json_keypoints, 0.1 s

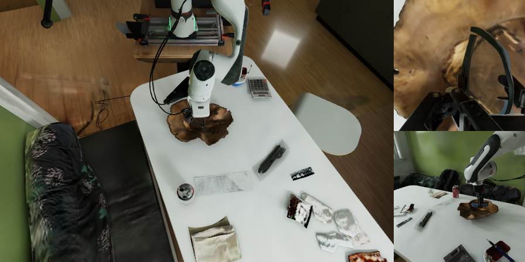R 614 58 71, -9 -11 -99, -78 63 0, 56. Camera 1101 66 878, -45 1 -89, 1 100 0
{"arm": {"points": [624.7, 72.0, 189.6, 643.3, 34.5, 70.9, 584.1, 82.3, 70.9]}}

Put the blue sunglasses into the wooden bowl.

{"arm": {"points": [622.8, 75.3, 191.5, 625.6, 51.4, 72.7, 598.2, 73.4, 72.8]}}
